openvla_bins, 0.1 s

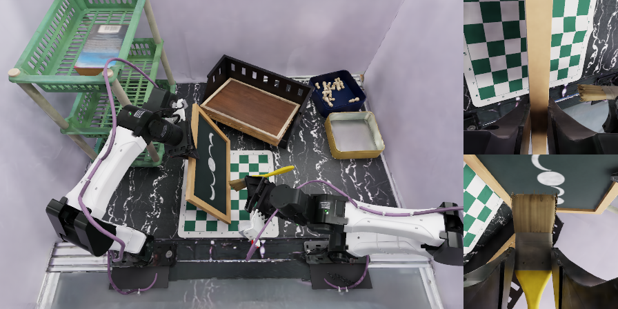R 55 88 817, -72 -13 69, -52 -56 -65, 37. L -112 -1 830, 42 17 89, 90 -24 -38, 14. Camera 948, -2 -50 -86

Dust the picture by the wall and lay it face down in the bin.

124 128 126 129 128 127 0 129 131 128 127 127 128 0
